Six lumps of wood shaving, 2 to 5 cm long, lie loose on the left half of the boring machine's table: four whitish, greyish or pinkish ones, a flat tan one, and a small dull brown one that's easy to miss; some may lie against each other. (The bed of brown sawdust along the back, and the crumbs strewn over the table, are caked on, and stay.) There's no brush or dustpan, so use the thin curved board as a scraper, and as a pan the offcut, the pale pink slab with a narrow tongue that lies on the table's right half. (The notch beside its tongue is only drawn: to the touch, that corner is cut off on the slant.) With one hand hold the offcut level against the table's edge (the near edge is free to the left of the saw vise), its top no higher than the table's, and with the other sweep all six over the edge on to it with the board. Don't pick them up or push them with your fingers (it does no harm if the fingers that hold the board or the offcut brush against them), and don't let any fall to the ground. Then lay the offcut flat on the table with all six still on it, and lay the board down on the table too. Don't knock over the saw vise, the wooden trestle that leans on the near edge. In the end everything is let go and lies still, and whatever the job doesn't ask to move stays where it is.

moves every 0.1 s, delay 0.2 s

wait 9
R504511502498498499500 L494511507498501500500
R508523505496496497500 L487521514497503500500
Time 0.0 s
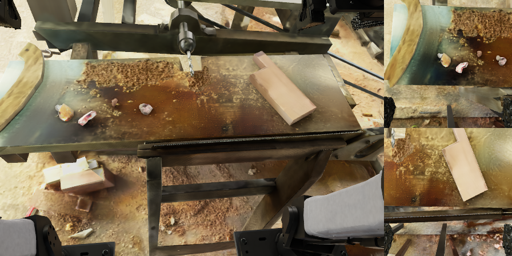C555 R559566348494588547600502508094 L426564338499586550599496510094

R511534508495494496500 L482531522495505500500
R514537512495493495500 L479536526496506500500
R515537515497492494500 L480534529497507500500
R512526514499493495500 L486523522500507500500
R512526514499492494500 L486521523500507500500
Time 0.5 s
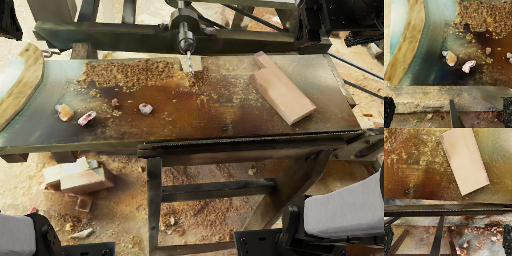C555 R562578349495592538599500513094 L420576344500590543600496508094

R514527514499492494500 L485524523499507500500
R516535514497491493500 L482531526498507500500
R513529512498493494500 L486527520498506500500
R513528512498492494500 L486526520498506500500
R514529513499492494500 L485526521498507500500
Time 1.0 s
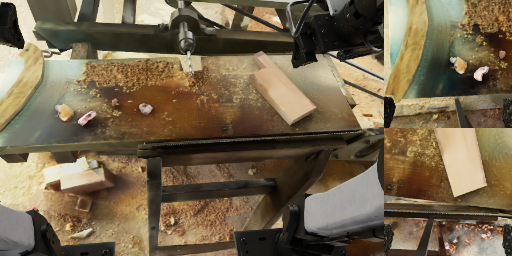C555 R566590352497595532598496521094 L413586352502592539600497503094

R516536513497491493500 L481531525497507500500
R513530511497493494500 L485524520498506499500
R513529511498492494500 L484520522500506500500
R514530511499492493500 L482517524501506501500
R516537511497491493500 L479522529500507501500
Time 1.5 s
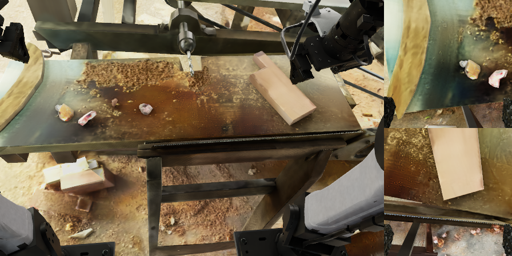C555 R570601355500596528595492529094 L408599358505595531600496498094

R513531509497493494500 L483518523500506501500
R512530509499494495500 L483520522499506501500
R511530508500494495500 L482519522499506501500
R512537508499494494500 L478524527499506501500
R510530507498495495500 L482521520499505501500
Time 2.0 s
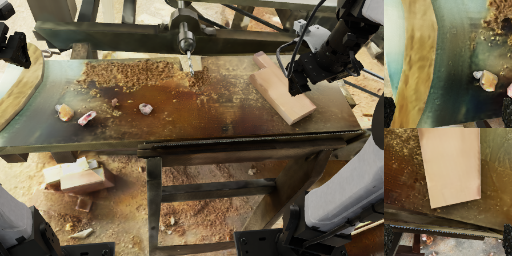C555 R573613358503597525592488536094 L402608366506596528600496492094

R508526506499496496500 L484525517498504501500
R506520506501497497500 L485523515498504501500
R505520503501497498500 L484523517499504502500
R504520502 L484524514498504502500
R504515501 L488516509499503502500
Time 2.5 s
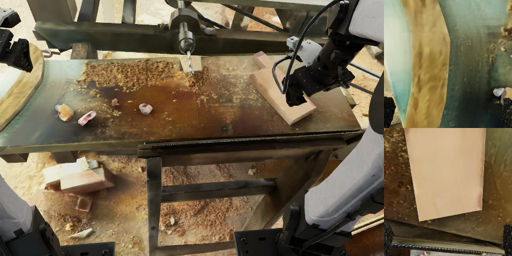C555 R575623359506597523590485540094 L396619373507597524599496487094

R504510501 L489512507
R503507500 L491511505
R502506499 L491513504
R501506498 L493516502
R501506497 L494518500497501500500
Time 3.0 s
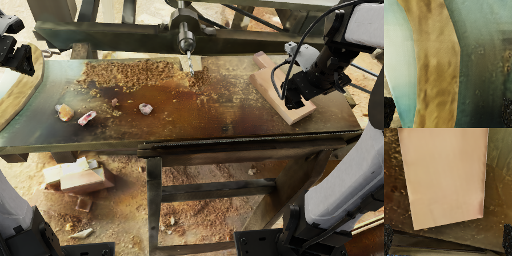C555 R576625361507597525590483541094 L394624376506597525599497485094

R501506497 L495518498496501500500
R501504498 L496519497496501500500
R501502499 L495516498
L495512498
L496511497
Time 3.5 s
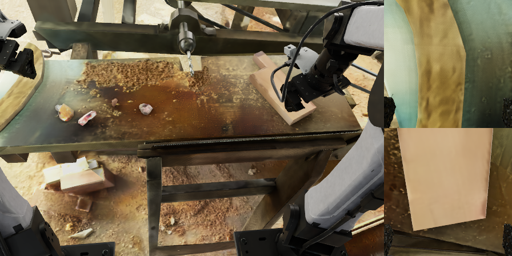C555 R576627360506597523590484542094 L393628378506597525599497485094

L497511496
L497511495497501500500
L498509495
L499505497
L500503498
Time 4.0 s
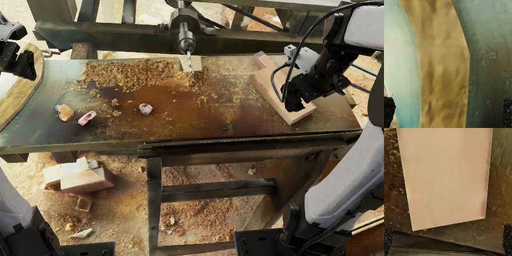C555 R576627360506597523589484542094 L392630377506597523599498484094

L501502498
L501502498
L502501498
L501501499
hold
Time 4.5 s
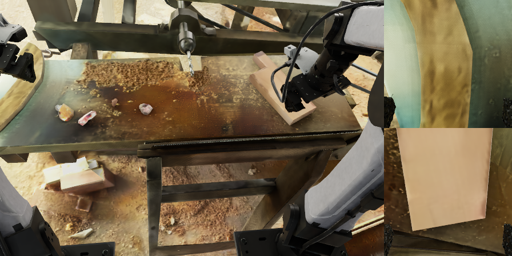C555 R576627360506597523589484542094 L392630377506597523599498484094

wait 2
R499505504 L500504501
R499510507 L499508501
R499514509 L499512501500501499495
R499516510 L498514502500501499495
R499515508 L498514502500501500495
R499515506 L499512503
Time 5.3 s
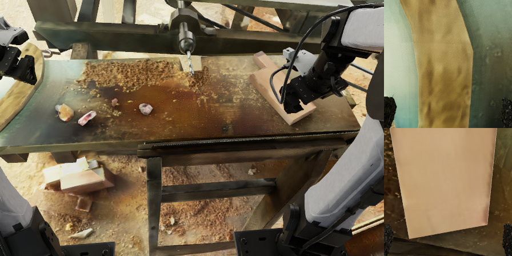C555 R577631361506597522590485542094 L392633377506597522599497483090

R501513506501501501500 L499510502501501500495
R503510507500501501500 L499509503501501500495
R503506508 L499507502
R502502507500500502500 L499507502
R501498508501500504500 L500507501
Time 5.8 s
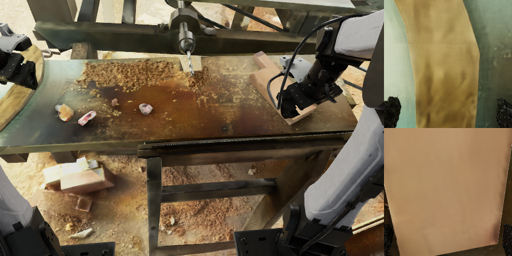C555 R577637361506598520590486542094 L392637377507597522598497483084

R500496508501499505500 L500509501501500500495
R498496509500498506500 L500510501501500500495
R496496508500497507500 L500507502
R494496506499497508500 L499504502
R495496505499498509500 L499501502
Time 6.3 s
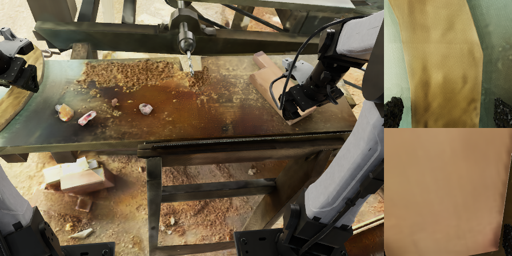C555 R578639362504598519590489542094 L392640377507597522598497483080

R495496505498498509500
R494496505498498509500
R494496504498498508500
R494495504499498507500
R494494504500498505500
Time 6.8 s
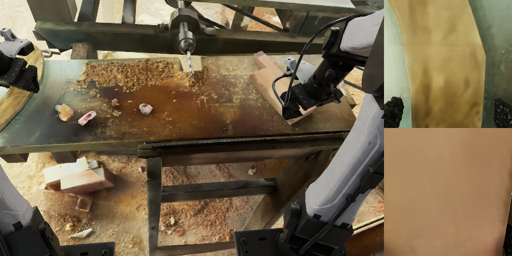C555 R579640363497599516590496543094 L392641377506597522598498483080

R494494504500498505500
R495494503500499504500
R495494503500499504500
R495495502500499503500
R496497500
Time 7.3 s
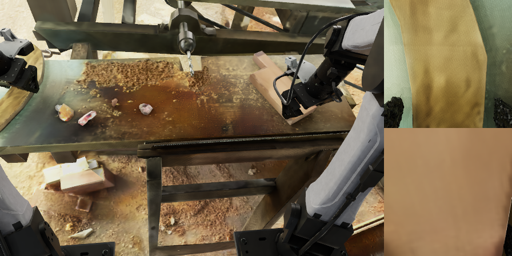C555 R578639363494598517590498544094 L391641377506597522598498483080

R497499498
R498500497
R499501498
hold
hold
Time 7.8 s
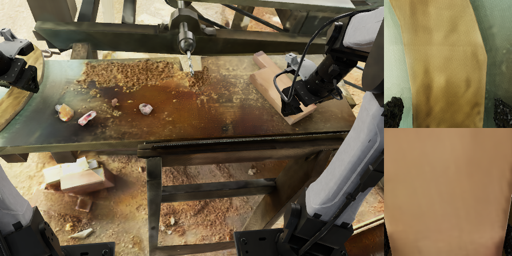C555 R577638364492598516590500544094 L391641377506597522598498483080

hold
R500500500500500500460 L501500500500500499495
R500500500500500500460 L500500500500500499495
R500500500500500500460 L501500500500500499495
R500500500500500500460 L501500501500500500495
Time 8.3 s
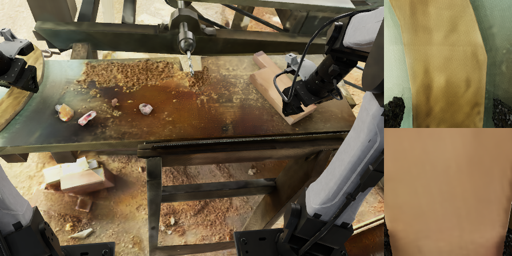C555 R577638364492598516590500544087 L391641377506597522598498483076

R500500500500500500460 L501499501500500500495
L500499501500500500495
L501499501500500500495
L500499501500500500495
L500498501500500500495
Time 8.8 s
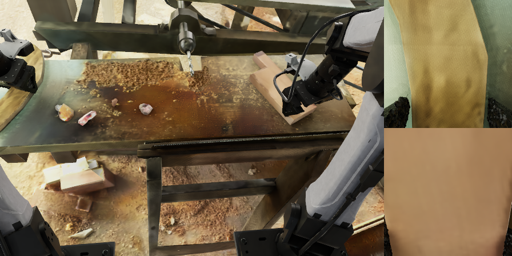C555 R577638364492598516590500544087 L391641377506597522598498483067

L500499501500500500495
L500498501500500500495
L500498501500500500495
L500498501500500500495
L500498502501500500495
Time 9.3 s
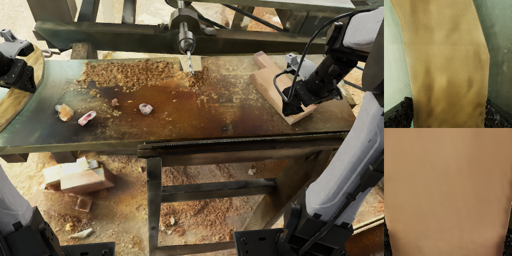C555 R577638364492598516590500544087 L391641377506597522598497483061

L500498502501500500495
R500489500 L499486502501500500507
R500478500 L500474502
R500465499 L510462503501497500500
R500455500 L521454503501495500500
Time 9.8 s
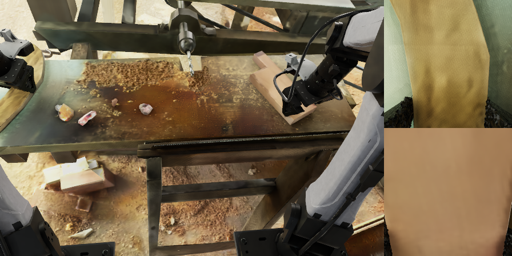C555 R577637363491599515590502544087 L391640377507597522598497483061

R498456495504495499490 L534462501501491500500
R496459489506491498490 L544464503502489502500
R494463483506487498490 L546466505504486503500
R495471487506490498490 L530473502503488504500
R496481490505488499490 L525479501503486504500
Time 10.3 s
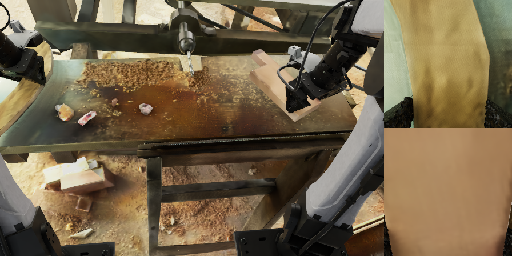C555 R576628359490599511587504550087 L405634379509598520599494488061

R497488493504486500490 L526481503504484505500
R497489495505484500490 L531480503504482506500
R497489498505487500490 L523476506506486506500
R496489500505486500490 L525475510508486506500
R496489501505485501490 L525476509508485506500
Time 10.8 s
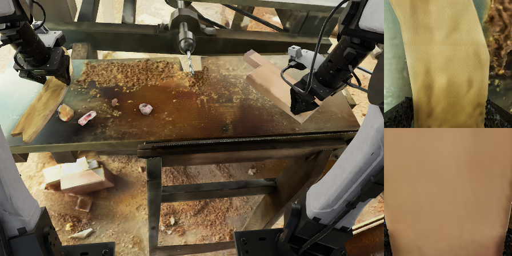C555 R575626356489599509578504563087 L420635378507599516600493501061

R496488502506483501490 L530478508507483506500
R497488503506487501490 L522478507507486506500
R497488504506486502490 L525478507508486505500
R497488505505485502490 L525478507508484505500
R496488506505483502490 L530477508507482506500
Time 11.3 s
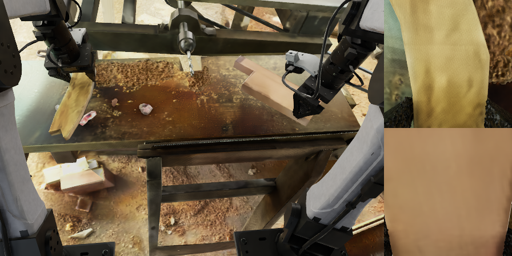C555 R575626355488599506567503575087 L434635380503599516599495512061

R496489507505487503490 L521476507508486505500
R495492506504486503490 L524477509508486505500
R495493504503485503490 L524477510507484505500
R495493504503483503490 L529477512507482506500
R495492504504487503490 L522478511507486505500
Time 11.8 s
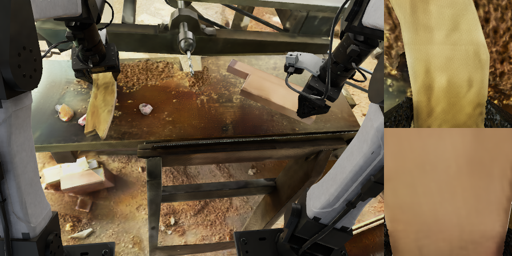C555 R576625355487599505552502585087 L447635381499598517596496526061

R494492503503486504490 L524487506504486505500
R494492502503485504490 L523495502501484505500
R494493503503483504490 L528496503500482506500
R494493502503487504490 L520494503501486505500
R494493501502487504490 L523492501502486505500
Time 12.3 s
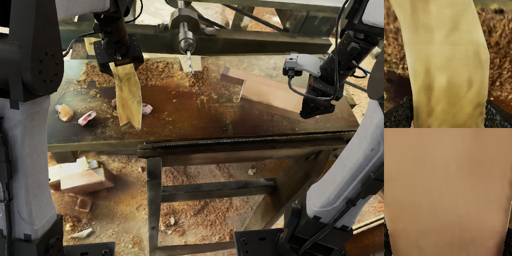C555 R576625356486599504536502593087 L462631385496598521592495539061

R494493501502485504490 L523492501501484506500
R494493501501484504490 L525493504501483506500
R493493500501487504490 L519494502501486506500
R493493499501487504490 L511503496500489506500
R493493498501487504490 L502508495500490507500
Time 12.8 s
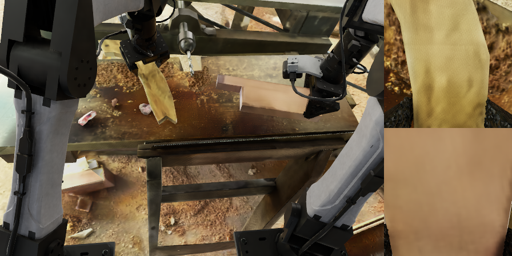C555 R576625357486599502520501598087 L477632387494598521587494550061

R493493498500487504490 L499510499501491507500
R493494498500488504490 L498509501502492506500
R493494497500491504490 L499504503503494506500
R492494497500492504490 L499500504504496505500
R492494497499493504490 L497499506505497505500
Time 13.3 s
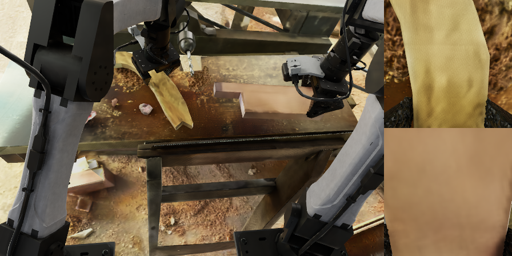C555 R576624357485599500506501600087 L480638385491598516583498556061

R492494497499494504490 L495500506505497505500
R492494496499494504490 L494502506505497505500
R492494496499494504490 L494506505504498505500
R492494496499495504490 L494507504504498505500
R492494496499496504490 L493506502503498505500
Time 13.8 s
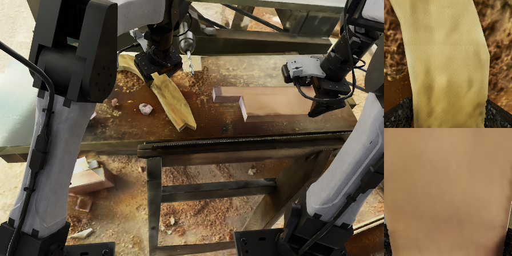C555 R577624357485599499498501600087 L481639385491598517582498557061

R492494496499498503490 L493505500503498505500
R492494495499499503490 L493504500502498505500
R492494496499499504490 L493503499502498505500
R493494496499500503490 L494502499502498505500
R494495497 L494502499501499505500
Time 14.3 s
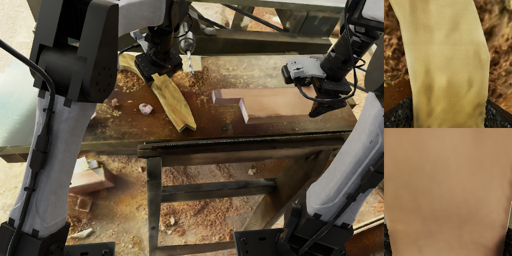C555 R576624357484599498496501600087 L481641386490598518582497558061

R496496499 L496499500501499503500
R498497499 L496500499
R499497500 L496499499
R500498501 L496500499
R500498501 L496500499
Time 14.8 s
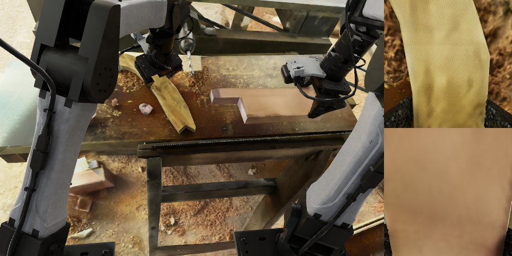C555 R575624356482598497496502600087 L480641386487597519581499558061

R500498501 L497500499
R500498501 L498500499
R500498501
R500498501
R500498501
R500498501
R500498501
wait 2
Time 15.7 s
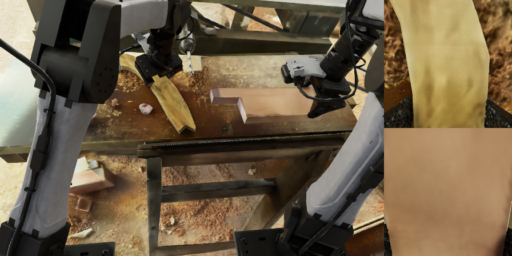C555 R575623356482598497496502600087 L480641386487597520581499558061

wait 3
L497499500500501501500
L494499500
L488500500
L482500500
L473500501500502501500
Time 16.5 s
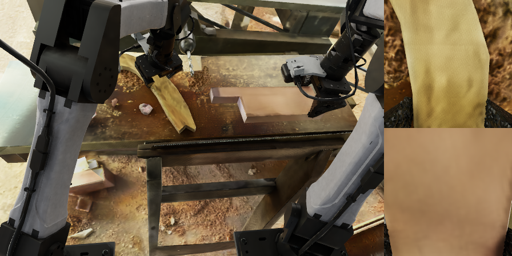C555 R575623356482598497496502600087 L480641386487597520581499558061

L464500501499503502500
L459500501498503502500
L459500500498504501500
L460500498498505501500
L461500497498505501500
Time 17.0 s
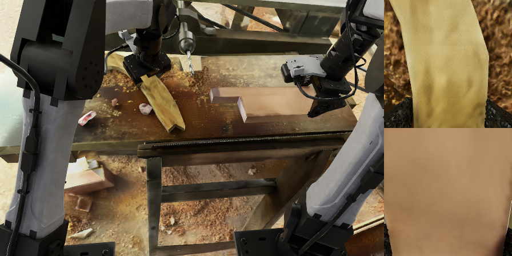C555 R575623356482598497496502600087 L470641386487597522581498559061

R490500497 L462500496498505501500
R480501493500499500490 L462500495498505501500
R467501488 L465499494498505501500
R460504484500499501490 L468499494498504501500
R462506486 L472499494498504501500
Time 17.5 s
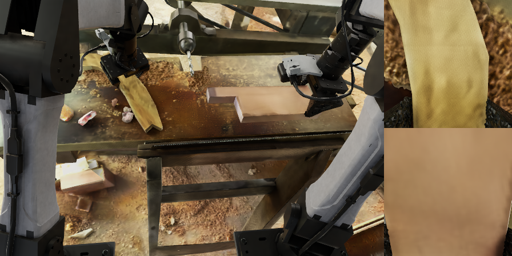C555 R569622354482598497494502600087 L456641385486597522581498559061

R463506489 L473499493498503501500
R462506491501502501490 L472499492498503500500
R461507491501503502490 L471499491498502500500
R459507490501503502490 L470499490498501500500
R459507490501503502490 L471499489498500500500
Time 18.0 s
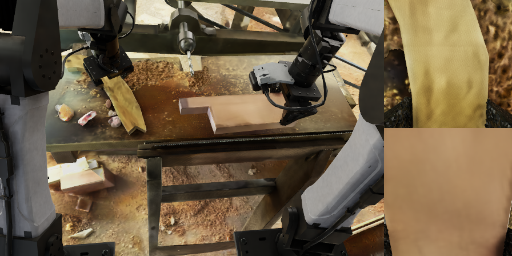C555 R553622348482598495490503599087 L446641383486596522580498560061

R459506492502503502490 L472498489498500500500
R458506492502503502490 L472498489498498500500
R458506492502504502490 L472498489498497500500
R459506493502504502490 L473498489499496500500
R458507494502504503490 L474498490499494500500
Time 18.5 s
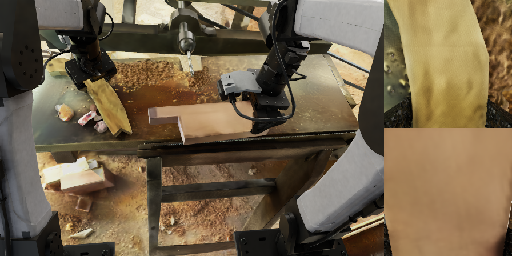C555 R535622341483598494488504599087 L436642380485597521577499564061

R458507494503504503490 L474498491499493501500
R457506495503504503490 L474498492499491501500
R456505495503504503490 L474498493499489501500
R455505496503504503490 L474499494499488500500
R456505497503505504490 L475498495498487500500
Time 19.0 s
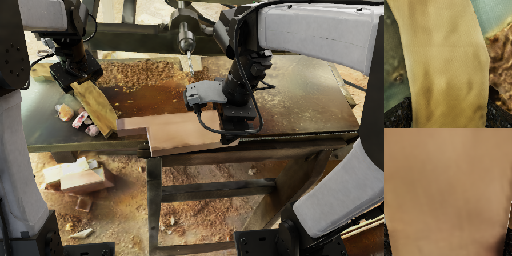C555 R519622335483598493487504599087 L428642378482597519570498572061

R454505499504505504490 L477498496498487500500
R453506501504505504490 L480498499498487500500
R451506503504504504490 L481498501499487500500
R449506504504504504490 L480498502499487500500
R447506506505504504490 L480498502499486500500
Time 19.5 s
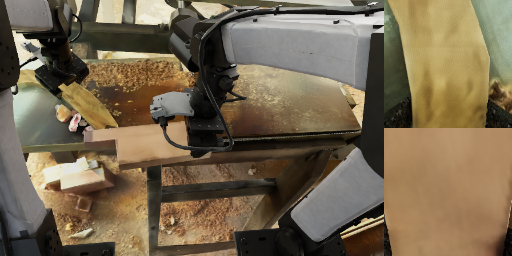C555 R504623326483598492486506599087 L420642375479597515556499583061

R448506506505504504490 L480498503499486500500
R448507506505504504490 L481498502499486500500
R447507506506505504490 L482498500499486500500
R448507506506505504490 L483498499499486500500
R446509507507504504490 L483498497499485499500
